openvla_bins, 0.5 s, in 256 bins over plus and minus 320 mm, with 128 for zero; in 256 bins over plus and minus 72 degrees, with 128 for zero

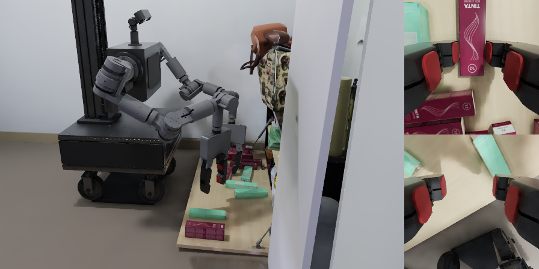R 55 251 1763, -5 92 39, -66 26 -70, 106. L 154 221 2154, -8 99 8, -96 -10 26, 59. Camera 973, 0 -94 -34

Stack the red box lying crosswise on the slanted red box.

127 105 150 129 177 147 255 129 128 127 128 128 128 4
